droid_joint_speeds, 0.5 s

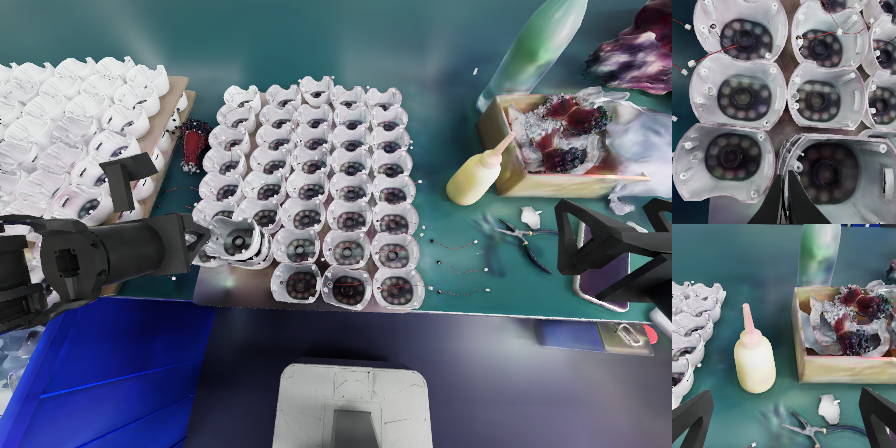R joints 32 -4 -2 127 -3 -25 1, 438 -247 191, 94 0 -35, 1 -100 2, 89. L joints -12 53 -22 -120 90 32 -46, 429 250 99, 49 -15 -86, 6 -98 21, 4. Camera 312 39 424, 40 4 -92, 4 -100 -2

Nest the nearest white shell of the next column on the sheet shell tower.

[0.00, 0.00, 0.00, 0.00, 0.00, 0.00, 0.00, 0.01, -0.01, 0.01, -0.02, 0.02, -0.05, -0.01, 0.07, 0.76]
